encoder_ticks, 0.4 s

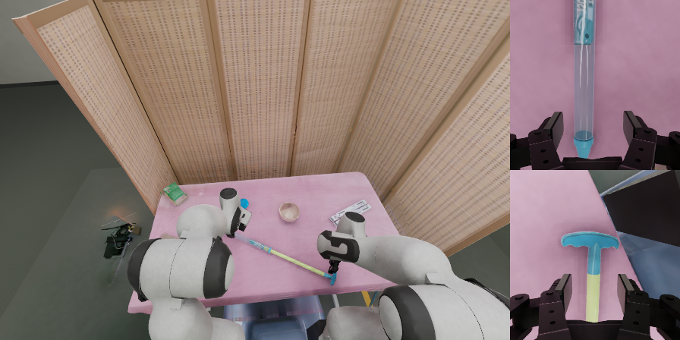R joints -5 -18 -1 -171 6 139 60, 255 -265 100, -22 10 -97, -87 42 24, 42. L joints -9 3 0 -146 1 150 61, 453 181 114, 1 1 -100, -90 43 0, 55. Camera -57 72 1115, 68 -1 -73, -4 -100 -3
1992,1839,2034,102,2117,3635,2726,42,1949,2086,2049,388,2060,3751,2741,55

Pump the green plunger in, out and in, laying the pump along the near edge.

1992,1853,2031,108,2128,3639,2733,42,1949,2129,2044,416,2054,3762,2763,55
